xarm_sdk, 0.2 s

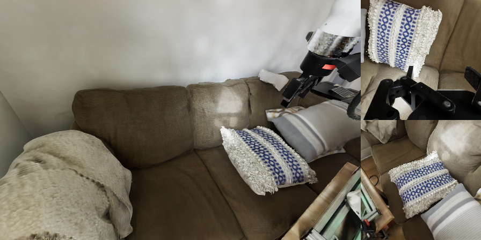R 332 100 722, 14 -17 -98, 3 99 -16, 89. Camera 148 672 937, 69 -45 -57, -51 -86 6
arm.set_servo_cartesian([331.7, 100.4, 721.7, -170.4, 8.1, 179.7])
arm.set_gripper_position(850)

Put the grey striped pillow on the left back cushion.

arm.set_servo_cartesian([342.8, 79.0, 706.4, -167.1, 7.3, 178.9])
